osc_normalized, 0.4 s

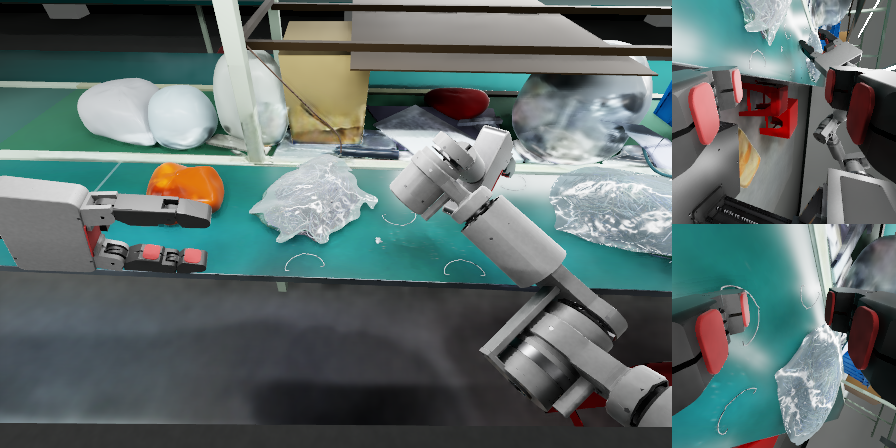R 767 -401 60, 55 -54 -64, 51 -39 76, 106. L 537 261 139, 18 -93 -32, 0 -32 95, 106. Base. Head 0 46. Camera 137 1 601, 69 0 -72, 1 -100 0

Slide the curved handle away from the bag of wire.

[-0.011, 0.239, 0.210, 0.026, -0.001, 0.241, -1.00, 0.000, 0.000, 0.000, 0.000, 0.000, 0.000, -1.00, 0.000, 0.000, 0.000, 0.000, 0.000]
